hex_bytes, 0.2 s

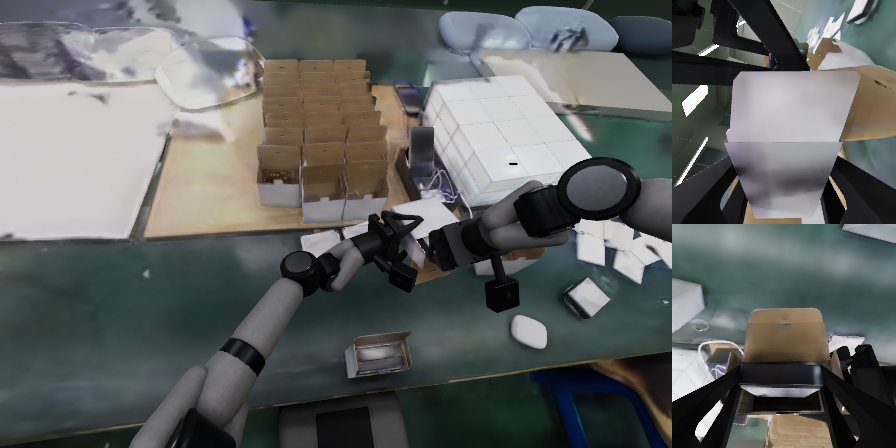R 254 468 219, -5 98 19, -96 1 -29, 70. L 207 496 275, 91 3 41, 12 93 -35, 51. Camera 694, 8 87 49, 100 -10 0

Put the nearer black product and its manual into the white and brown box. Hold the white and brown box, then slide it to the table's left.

7F380184C800824812138800800800800800800763
